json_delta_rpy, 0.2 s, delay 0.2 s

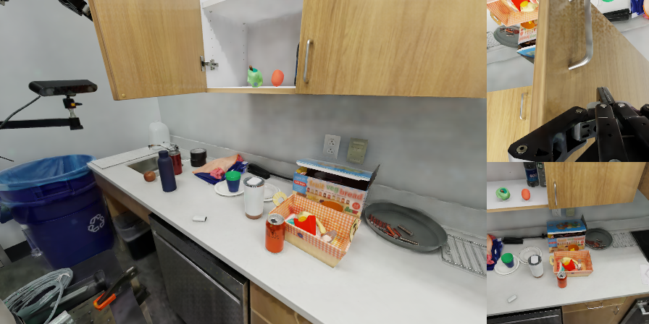R 318 305 679, 74 -21 -64, 26 97 -2, 0. Camera 166 -342 531, 65 66 -38, 71 -71 -2

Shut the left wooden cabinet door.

{"arm": {"position": {"x": -0.2, "y": 0.3, "z": 0.3}, "rotation": {"roll": 0.0, "pitch": 0.0, "yaw": 0.1}}}
